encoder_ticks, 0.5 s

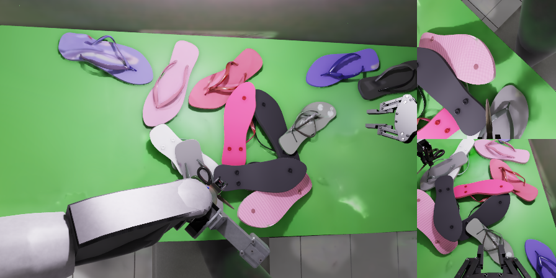R joints 82 79 -91 -105 41 23 60, 381 -222 288, 10 56 -82, 98 -18 0, 21. L joints -81 52 124 -126 -2 25 -38, 225 80 125, 0 -31 -95, -73 65 -21, 18. Camera 302 203 848, 7 -15 -99, -1 -99 15
2983,2947,1007,858,2511,2308,2730,21,1127,2641,3454,615,2027,2336,1619,18

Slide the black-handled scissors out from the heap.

2983,2947,1007,858,2511,2308,2730,22,1132,2678,3523,625,2122,2250,1554,12
